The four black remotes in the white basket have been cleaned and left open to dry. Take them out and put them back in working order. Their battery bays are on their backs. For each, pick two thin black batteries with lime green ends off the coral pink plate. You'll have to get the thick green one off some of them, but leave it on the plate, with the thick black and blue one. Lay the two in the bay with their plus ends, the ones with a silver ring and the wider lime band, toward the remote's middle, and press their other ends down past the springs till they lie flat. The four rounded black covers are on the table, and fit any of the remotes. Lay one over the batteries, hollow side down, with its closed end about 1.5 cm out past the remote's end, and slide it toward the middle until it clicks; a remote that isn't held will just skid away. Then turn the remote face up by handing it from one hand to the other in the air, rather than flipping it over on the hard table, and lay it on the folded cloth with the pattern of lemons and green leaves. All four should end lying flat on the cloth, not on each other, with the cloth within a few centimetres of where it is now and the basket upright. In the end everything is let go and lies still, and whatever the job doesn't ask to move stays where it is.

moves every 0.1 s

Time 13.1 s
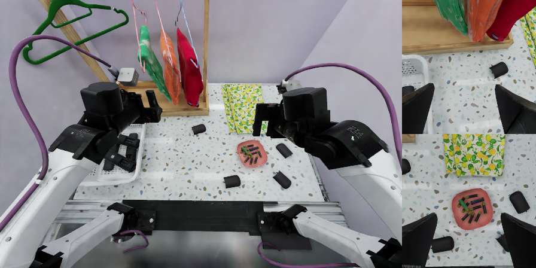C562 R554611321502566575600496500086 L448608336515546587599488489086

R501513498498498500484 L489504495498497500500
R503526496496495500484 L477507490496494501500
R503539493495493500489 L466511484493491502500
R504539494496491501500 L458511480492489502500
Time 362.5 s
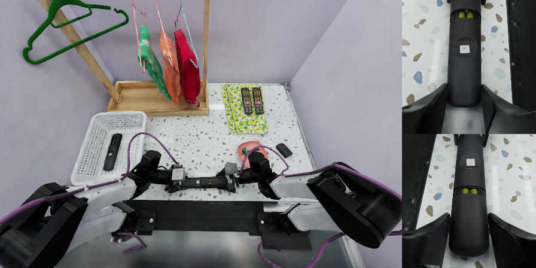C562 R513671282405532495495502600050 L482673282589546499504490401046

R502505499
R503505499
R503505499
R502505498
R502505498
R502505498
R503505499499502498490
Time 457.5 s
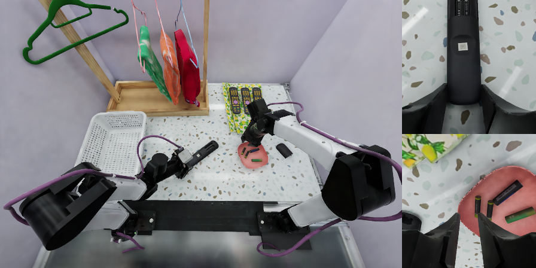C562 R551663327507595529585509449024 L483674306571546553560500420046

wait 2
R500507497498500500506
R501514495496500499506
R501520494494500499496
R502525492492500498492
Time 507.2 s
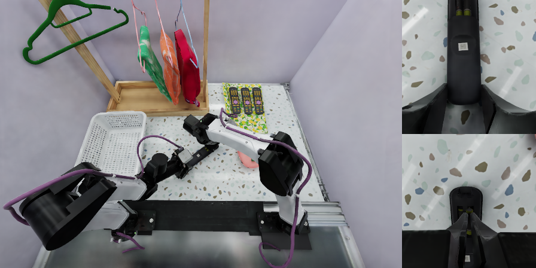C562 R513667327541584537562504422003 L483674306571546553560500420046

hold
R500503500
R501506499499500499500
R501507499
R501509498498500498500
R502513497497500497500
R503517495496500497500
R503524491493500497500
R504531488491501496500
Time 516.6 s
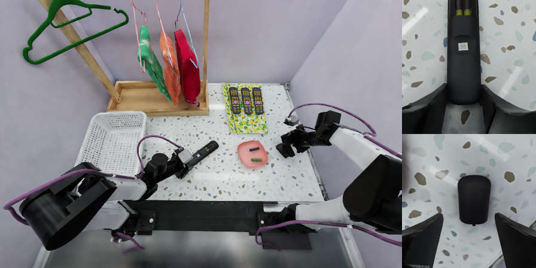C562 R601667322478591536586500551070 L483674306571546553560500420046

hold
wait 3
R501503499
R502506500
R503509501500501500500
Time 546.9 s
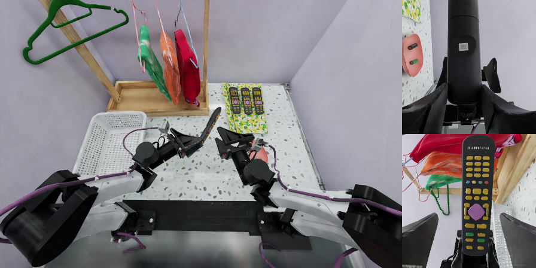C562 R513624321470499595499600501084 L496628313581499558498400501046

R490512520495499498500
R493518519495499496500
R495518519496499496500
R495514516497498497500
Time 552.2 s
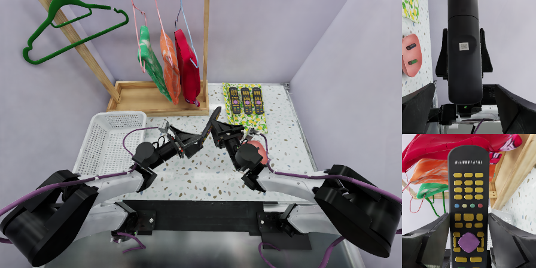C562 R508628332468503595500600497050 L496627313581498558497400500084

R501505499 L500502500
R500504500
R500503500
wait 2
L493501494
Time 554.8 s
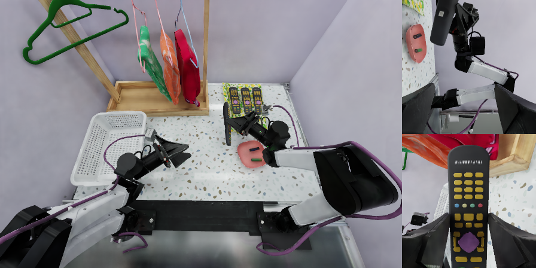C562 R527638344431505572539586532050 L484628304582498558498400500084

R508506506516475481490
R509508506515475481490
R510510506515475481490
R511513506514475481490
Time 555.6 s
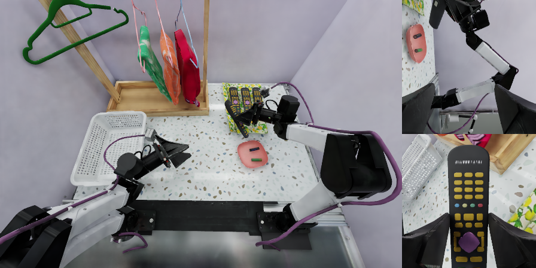C562 R538643353413520544547555569050 L484628304582498558498400500084

R516521499510476482490
R516522497508475483490
R516521495507475484490
R515520491507475485490
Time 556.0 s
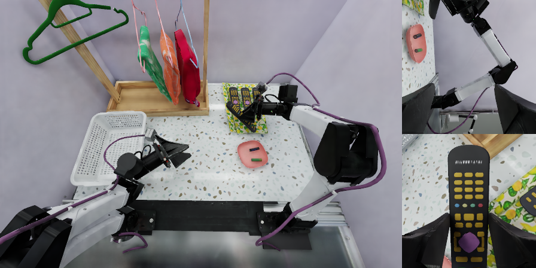C562 R544648359411534531543536583050 L484628304582498558498400500084

R514518488506475485490
R514518487506476485490
R516517489506477484490
R517517489506478484490
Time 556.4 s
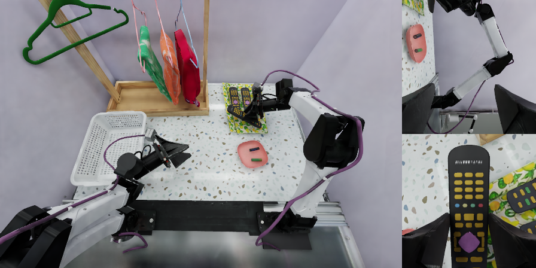C562 R549653361414547517529520593050 L484628304582498558498400500084

R518517490506478484490
R513512487503484489490
R511511487502485490490
R509509487501486491490
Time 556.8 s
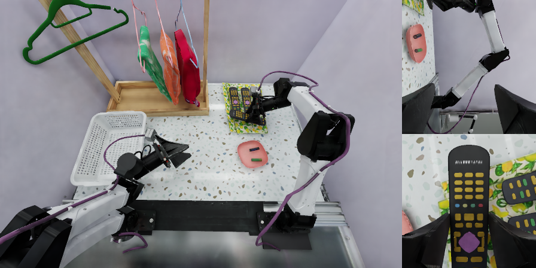C562 R553658361419558509517508598050 L484628304582498558498400500084

R509508493502487491490
R506506492500490494490
R503506489498491495490
R501506488498492495490
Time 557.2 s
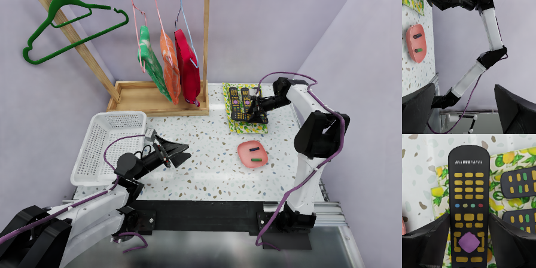C562 R556661362424565505509502600050 L484628304582498558498400500084

R500506491499491495490
R500507490499491495490
R500507491499491495490
R498505490498493497490
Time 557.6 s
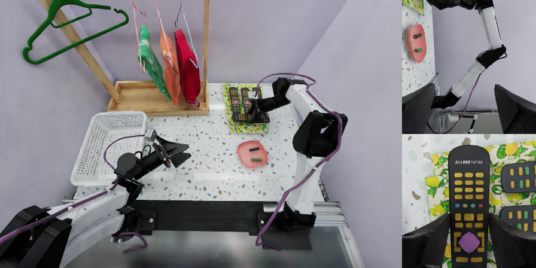C562 R559664363428570504503498600050 L484628304582498558498400500084

R496501490497495498490
R494498489496496500490
R493497489495497501490
R492497489495497502490
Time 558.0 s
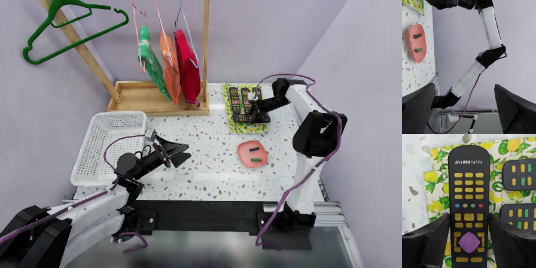C562 R560665363430571503501497600050 L484628304582498558498400500084

R492496489495497502490
R492497490495497502490
R493498490496498502490
R494499492496499502490
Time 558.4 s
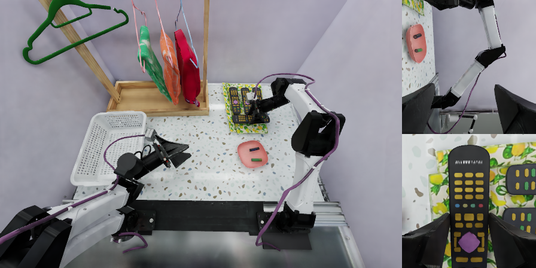C562 R558664362430571500499499600050 L484628304582498558498400500084

R496500494497500502490
R498499497
hold
hold
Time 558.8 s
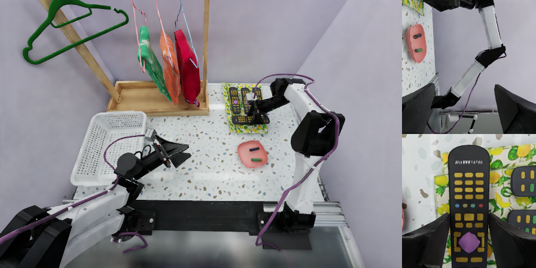C562 R558664360429571498499501600050 L484628304582498558498400500084

hold
hold
hold
hold
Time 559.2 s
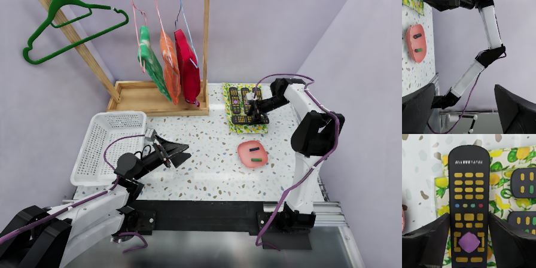C562 R557664360428570498499501600050 L484628304582498558498400500084

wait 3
R501505500
R501509499501500500490
R501513499
R501515498
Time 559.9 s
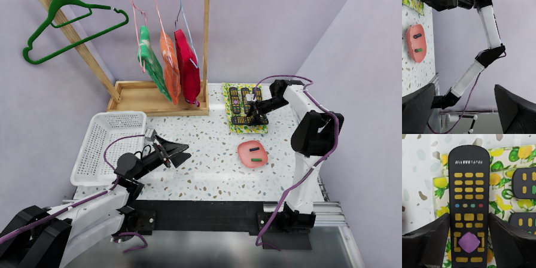C562 R557666360428569498499502600050 L484628304582498558498400500084

R501510499
R501509500
R501511499
R501510498
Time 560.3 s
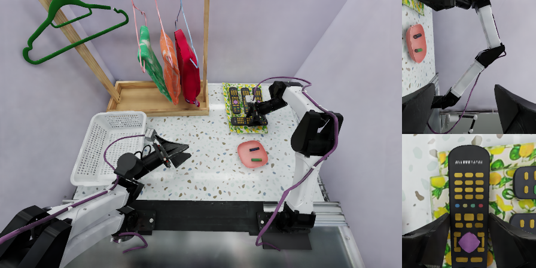C562 R557668360428570499499501600050 L484628304582498558498400500084

R501510499
R502511500
R501510499
R501509498
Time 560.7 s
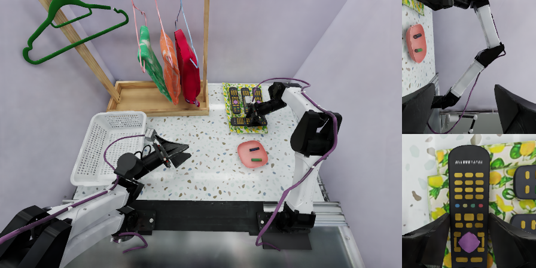C562 R557669361428570499499500600050 L484628304582498558498400500084

R501507498
R501505498
R501505497500500500517
R501505497499500500517
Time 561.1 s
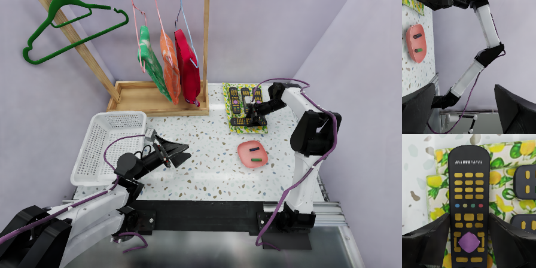C562 R557670361428569499499500600057 L484628304582498558498400500084

R501504497499500500516
R502501500
R502501500
R502501500
R502501500
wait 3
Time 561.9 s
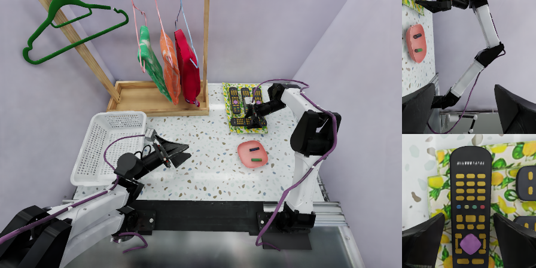C562 R557670360427569499498501600065 L484628304582498558498400500084

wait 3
R501493499
R501485499
R501477499
R501470501
R501461495
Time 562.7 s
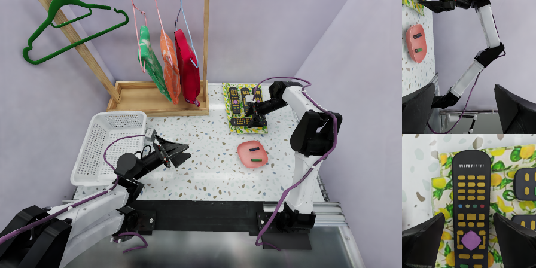C562 R557667360427569498498501600065 L484628304582498558498400500084

R501455488
R502448481
R502437480503500499500
R501437472504500499500
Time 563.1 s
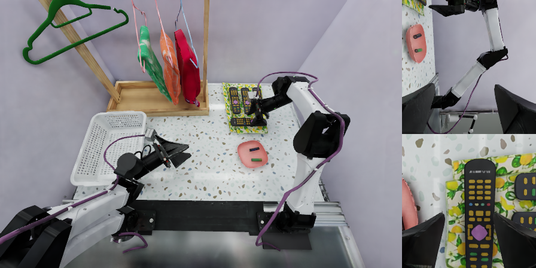C562 R557656356427569497498502600065 L484628304582498558498400500084

R499443463503500499500
R498452456
R498457455
R499469469
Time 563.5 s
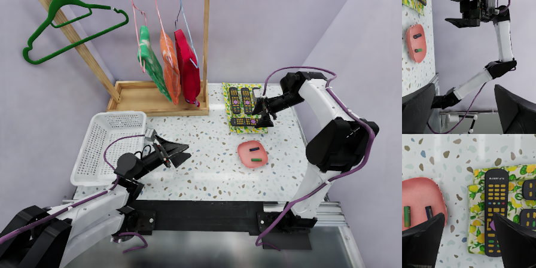C562 R556643345428569498498500600065 L484628304582498558498400500084

R500480482
R501490492
R501496494
R501496494
R501496494
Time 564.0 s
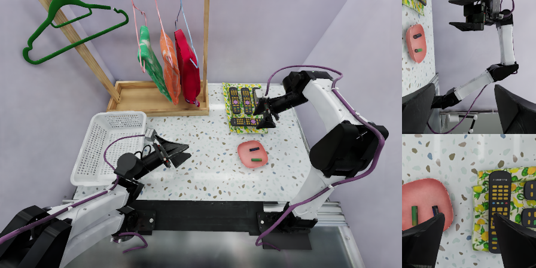C562 R556641343428569499498500600065 L484628304582498558498400500084

R501495495
R501494496
R501494498
R501496498
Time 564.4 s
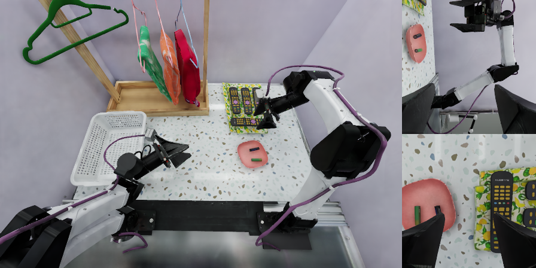C562 R556639342428569499498500600065 L484628304582498558498400500084

hold
hold
R500502501
hold
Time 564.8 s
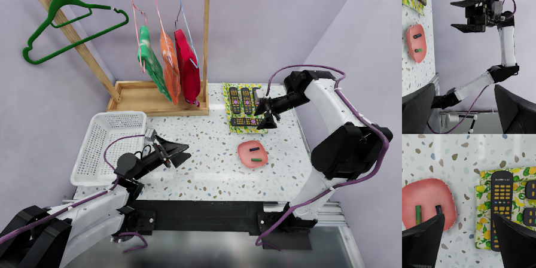C562 R556639342428569499498500600065 L484628304582498558498400500084

hold
hold
hold
hold
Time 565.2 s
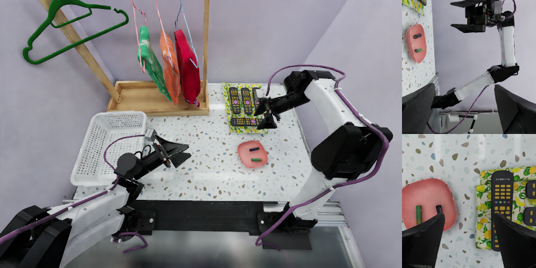C562 R556639342428569499499500600065 L484628304582498558498400500084

hold
hold
hold
hold
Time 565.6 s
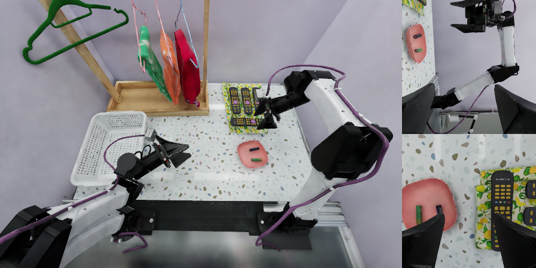C562 R556639342428569499499500600065 L484628304582498558498400500084

hold
hold
hold
hold
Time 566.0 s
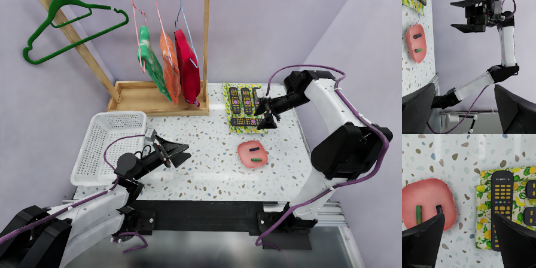C562 R556639342428569499499500600065 L484628304582498558498400500084

hold
hold
hold
hold
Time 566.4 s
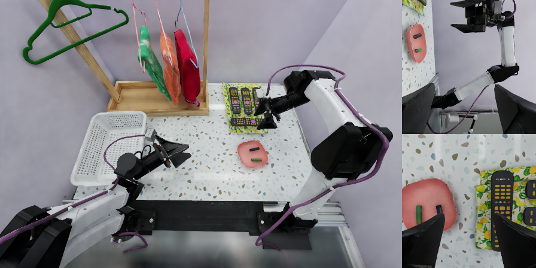C562 R556639342428569499499500600065 L484628304582498558498400500084

done
